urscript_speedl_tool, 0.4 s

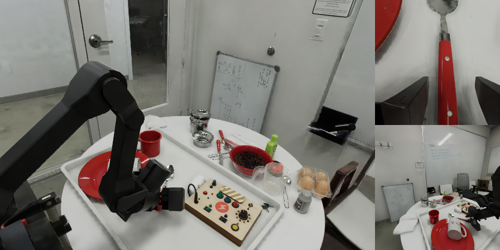R -55 552 504, 25 68 69, 97 -19 -16, 39. Camera 582, 3 49 87, 100 -6 0

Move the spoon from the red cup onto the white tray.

speedl(in_tool([0.009, 0.003, -0.010, 0.01, 0.00, 0.00]), a=5)
rq_move(147)
